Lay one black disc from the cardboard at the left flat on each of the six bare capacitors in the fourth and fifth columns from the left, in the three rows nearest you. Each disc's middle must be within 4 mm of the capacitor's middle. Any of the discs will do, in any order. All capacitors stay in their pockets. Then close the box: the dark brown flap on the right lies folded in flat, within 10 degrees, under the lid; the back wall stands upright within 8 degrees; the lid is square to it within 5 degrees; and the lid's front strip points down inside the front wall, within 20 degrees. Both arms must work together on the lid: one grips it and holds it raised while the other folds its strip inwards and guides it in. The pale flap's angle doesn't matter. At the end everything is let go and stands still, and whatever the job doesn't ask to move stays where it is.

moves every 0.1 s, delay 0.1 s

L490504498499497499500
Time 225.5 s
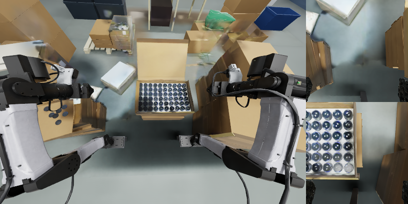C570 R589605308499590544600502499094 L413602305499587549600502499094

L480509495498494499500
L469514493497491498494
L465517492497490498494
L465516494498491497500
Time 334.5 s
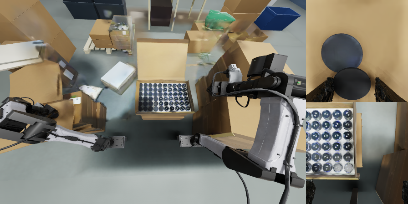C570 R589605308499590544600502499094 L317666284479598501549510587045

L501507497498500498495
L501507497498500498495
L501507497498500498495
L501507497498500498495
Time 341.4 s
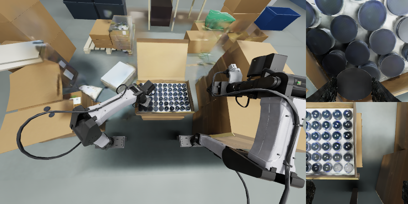C570 R589605308499590544600502499094 L489659309505598517589504454039

L548491500499515497500
L547491498499515498500
L546494496498516499500
L545497494498516499500
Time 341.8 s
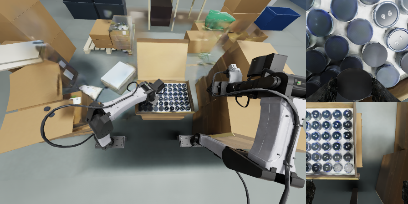C570 R589605308499590544600502499094 L504659312509598518583503444039

L542498494497516499500
L527497491497512499500
L518502490497510499500
L512506490498508499500
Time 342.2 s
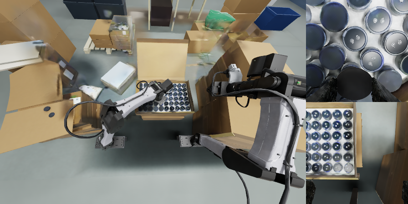C570 R589605308499590544600502499094 L515661314512598517576502435039

L514509492498507498500
L516511492499507498500
L516509493499507497500
L515507493500506497500
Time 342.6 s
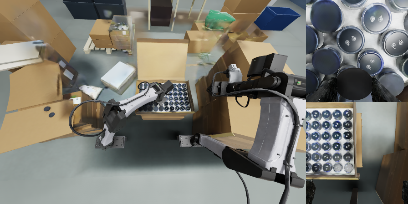C570 R589605308499590544600502499094 L517665314511598516574502433039

L514505493499506497500
L511506492499505498500
L510507492499505498500
L510508492499505498500
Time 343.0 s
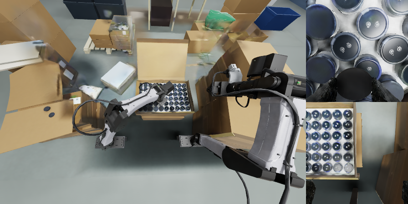C570 R589605308499590544600502499094 L518667314512598517574502432039

L509506492499505498500
L509504492499505498500
L508501491499505498500
L508499491499505498500
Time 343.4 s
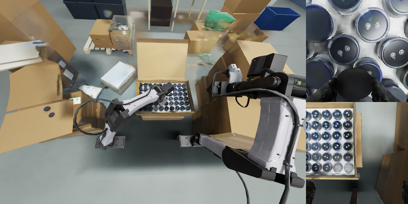C570 R589605308499590544600502499094 L519669314513598517573502432039

L507499491499505498500
L507498491499504498500
L506498492499504498500
L505496495499502498500
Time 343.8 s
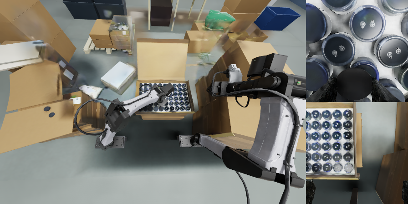C570 R589605308499590544600502499094 L520670313513598516572501430039

L503495498
L501495500
L500495501
L500495501
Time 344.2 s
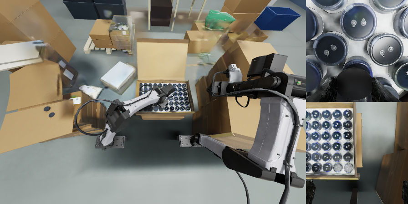C570 R589605308499590544600502499094 L521670312515598515571500429039

L500495501
L500495501
L500495501
L500496501
L500496501
L500496501
L500496501
L500496501
L500496501
L500496501
L500496501
L500497501
hold
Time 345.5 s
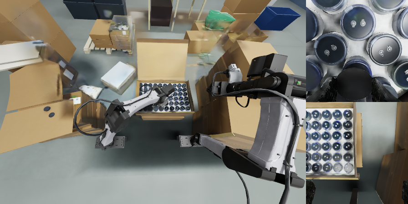C570 R589605308499590544600502499094 L521670312515598515571500429039

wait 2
L501502501
L502504501500501501500
L502507501
L502509501
L501511500
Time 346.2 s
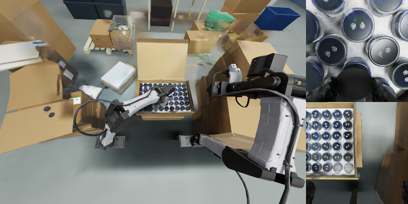C570 R589605308499590544600502499094 L521669312516598515571500429039

L500511499
L500511499
L500511499
L500511499
L500511499
L500511499
L500511499
L500511499
L500510499
L500508499
L501504500
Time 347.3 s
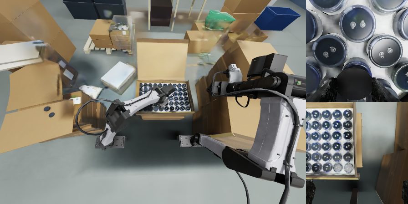C570 R589605308499590544600502499094 L521671312515598514571500429039

hold
hold
hold
hold
L500500500499500500514
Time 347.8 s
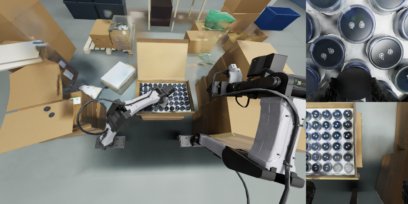C570 R589605308499590544600502499094 L521671312515598514570500429039

L500500500499500500506
hold
hold
L500497500
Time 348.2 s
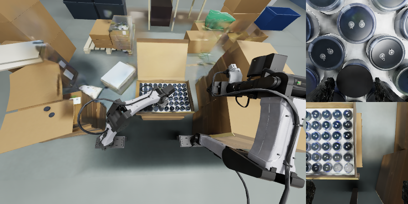C570 R589605308499590544600502499094 L521672312514598514570500429045

L499498500
L498499499
L499493500501499500500
L500487500501499498500
L498476500
L496466500501499499500
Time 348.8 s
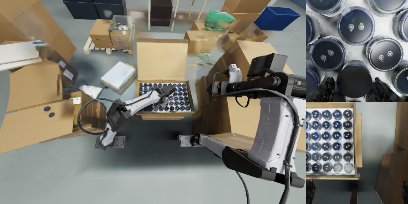C570 R589605308499590544600502499094 L522671312515598515570500429045

L479455498500495500500
L462448496500492501500
L449456491499489501500
L441468493500486501500
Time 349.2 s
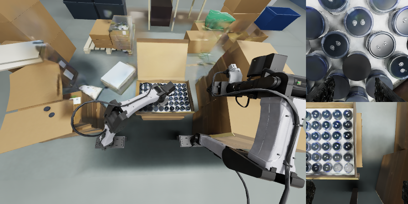C570 R589605308499590544600502499094 L519663311515598515571500430045

L441483493499485502500
L445491494499485502500
L448492495501485501500
L450490497502485500500
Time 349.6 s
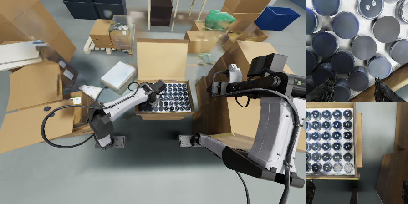C570 R589605308499590544600502499094 L502659308510599513579500438045

L451488499504485499500
L452487501505485498500
L452490500504485499500
L452490500504485499500
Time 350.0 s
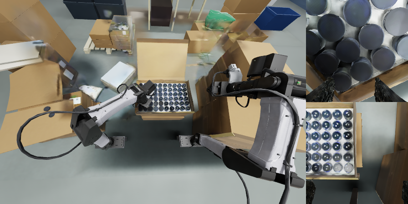C570 R589605308499590544600502499094 L487658306507599513586500448045

L451491499504485500500
L451492498504485500500
L451493497504485500500
L450494497504486500500
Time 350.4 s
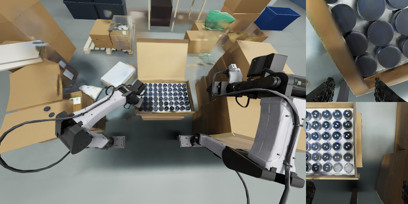C570 R589605308499590544600502499094 L473656305505599514592501460045

L451494496504486501500
L451494496504486501500
L451495495503487501500
L450496494503488502500
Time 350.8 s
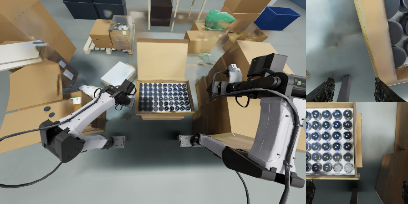C570 R589605308499590544600502499094 L459655304503599515596501473045

L449497493502488502500
L450497491502489502500
L451497490501489502500
L451498489501490502500
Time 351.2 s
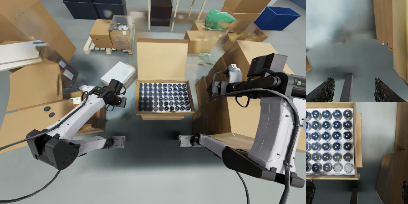C570 R589605308499590544600502499094 L444654304501599517599502487045

L451498487500490503500
L452500485500491503500
L453500484499491502504
L453500483499491502500
